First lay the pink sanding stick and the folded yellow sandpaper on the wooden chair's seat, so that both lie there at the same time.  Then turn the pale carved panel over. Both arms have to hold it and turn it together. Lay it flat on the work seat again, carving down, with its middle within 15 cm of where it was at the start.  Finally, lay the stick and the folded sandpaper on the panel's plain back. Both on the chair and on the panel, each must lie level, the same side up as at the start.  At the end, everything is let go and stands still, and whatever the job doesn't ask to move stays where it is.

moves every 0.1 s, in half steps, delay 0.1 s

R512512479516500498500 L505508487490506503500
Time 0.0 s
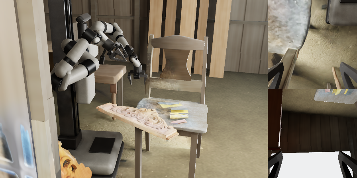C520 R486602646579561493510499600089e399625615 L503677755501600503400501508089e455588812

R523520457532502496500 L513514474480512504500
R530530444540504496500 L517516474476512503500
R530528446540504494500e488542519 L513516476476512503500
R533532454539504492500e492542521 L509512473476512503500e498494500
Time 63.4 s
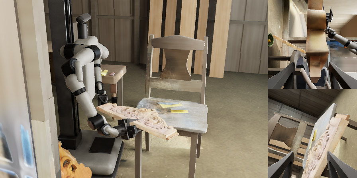C520 R502678604582500557522593469053e420603607 L449704721526502404501400499053e423628818

L507498469498502498460e499518490
L503496488498502498460e508504495
L498502500500502500461
L498502500500500500479
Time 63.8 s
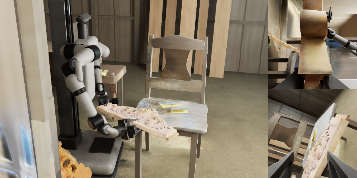C520 R502678604582500557522593469053e420603607 L450703716525500403501400500022e423631817

L496502500500500500479
L496502500500500500479
L499508512500504502490
L504512522500510502490
L510510531502514500490
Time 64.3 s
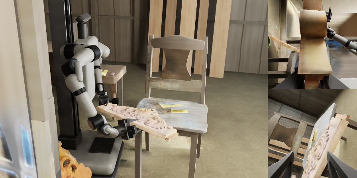C520 R502678604582500557522593469053e420603607 L450704718523499403500400501022e424631817

L514510539502516502490
L521508544502518502490
L526510549504518502490
L532506549504516500490
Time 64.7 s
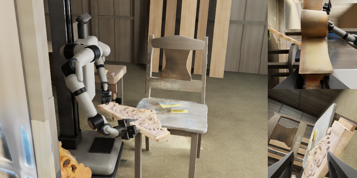C520 R502678604582500557522593469053e420603607 L452704725509498400501400502022e428629818

L531506545504516500490
L524506534504510500490
L521506526502508500490
L519506524502508500490
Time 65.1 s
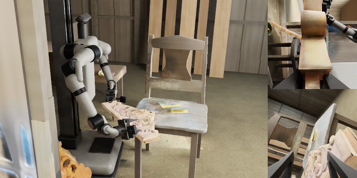C520 R502678604582500557522593469053e420603607 L456704731500499400500400501022e431627818

L517510524504508502490
L514508519
L512506517502504502490
L512504515
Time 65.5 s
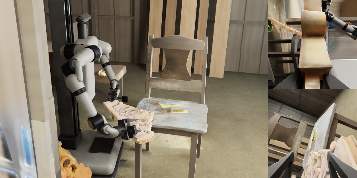C520 R502678604582500557522593469053e420603607 L458704734495499400500400501022e432627818

L512504515502502502490
L510502515502502502490
L512504517504504500490
L510502513
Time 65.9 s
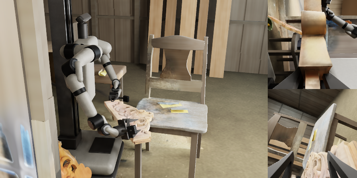C520 R502678604582500557522593469053e420603607 L460704735492499400500400501022e433627818

L505504509
L503504506
L505504506
L505504506
L503504506
L503504506
L502504504
L502502504
hold
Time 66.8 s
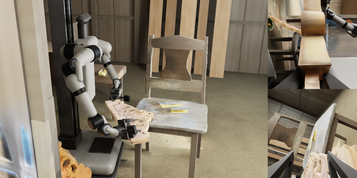C520 R502678604582500557522593469053e420605607 L461704736492500400499400500022e433627818

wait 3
R488520481503498508500
R476540462506496515500
R465554458508498519500
R465556472514500519500
R464560486520502516500
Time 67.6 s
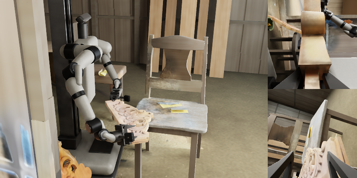C520 R496687596581507559510596474053e421611608 L461704736492500400499400500022e433627818

R463560494522502516500
R463558508524502513500
R463554514525504511500
R485548526527502505500e499572524
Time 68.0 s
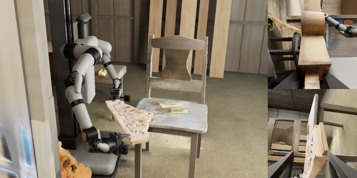C520 R489698596581506558500599489053e422624611 L461704736492500400499400500022e434627818

R506544536526500501500e510580531
R525528539516500498500
R533514539508500499500
R542498530
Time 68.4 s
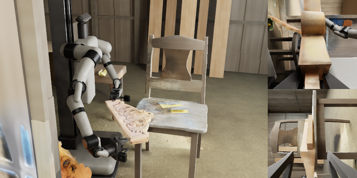C520 R490705602581500558499600501053e423633614 L461704736492500400499400500022e434627818

R547492525
R543494525
R534498520e494508503
R529500521e492510503
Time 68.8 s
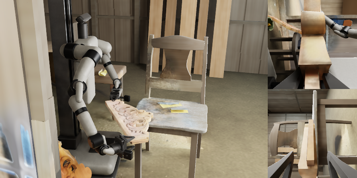C520 R498704606581500558500600500053e423633615 L461704736492500400499400500022e434627818

R516502514
R507506511
R512502513
R516500514
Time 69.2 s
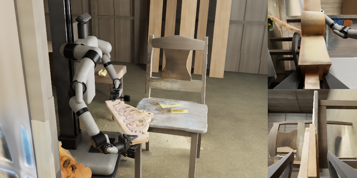C520 R501703607582500558501600500053e423635615 L461704736492500400499400500022e434627818

R513502513
R513502513
R513500513
R515496510
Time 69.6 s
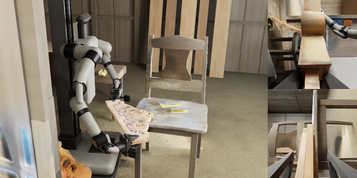C520 R502704609582500558500600500053e423635615 L461704736492500400499400500022e434627818

R511496507500500500460
R508498503500500500460
R504500504500500500461
R504500502500500500480
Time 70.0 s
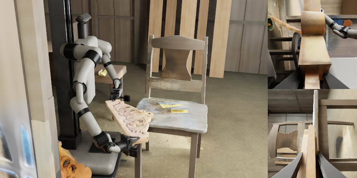C520 R504704610582499558500600501022e423635615 L461704736492500400500400501022e434627818

R502500504500500502479
R504500504500500502479
hold
hold
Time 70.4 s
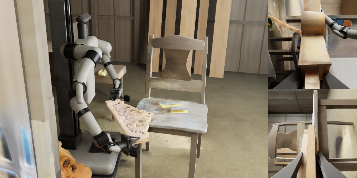C520 R504704610582500558500600501022e423635615 L461704736492499400500400501022e434627818

hold
hold
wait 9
R499470506497492492490 L505488509499504494490
R500440514496484486490 L510474519498506486490
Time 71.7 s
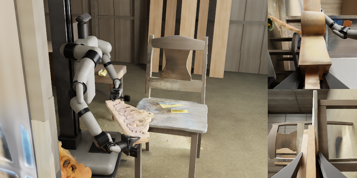C520 R504703611581500558500600500022e423634615 L461703737492500400500400500022e434625818

R500434516498482484490 L512468517498506484490
R505422509500482478490 L519460512498508480490
R505414511497480476490 L524454515496510478490
R507408523497478472490 L529454527495510474490
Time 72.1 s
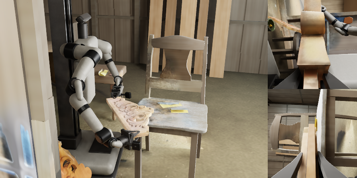C520 R503693616573495569508600499022e421628612 L464699743489501401491400500022e437619820

R507410525497478472490 L527454529497510474490
R503416528495478472490 L526456531497512474490
R503418530493478473490e487468487 L526460535497512474490
R502420534493476471490e487470487 L529464539497512472490
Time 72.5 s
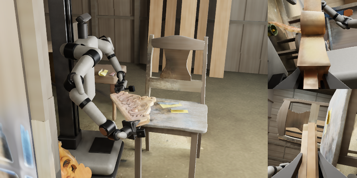C520 R505679623561488579524597497022e420621609 L470692750485502401475403502022e440611821

R498428536490476469490 L529468541499510470490
R494432539488474469490 L527472543498510468490
R494430539486474467490 L529474541498512468490
R494436535484474466490 L531478539500512466490
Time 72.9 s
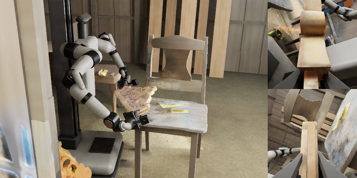C520 R504668632546484588541591495022e419616607 L476688759481505402458409503022e442606821

R490442535484474466490 L531478539500512466490
R487448532484474466490 L526480535500512466490
R487452528482474466490 L526482533502512466490
R487460524480474466490 L525484527502510466490
